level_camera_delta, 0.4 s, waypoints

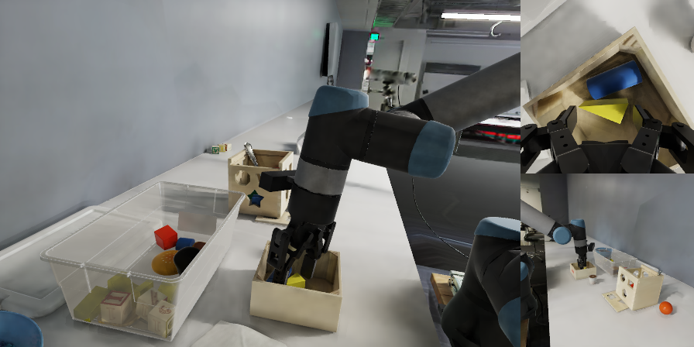R 79 317 486, -13 99 -4, 70 12 71, 65. Camera 361, 2 29 96, 100 -7 0

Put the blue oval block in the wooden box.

R498441509501495500498
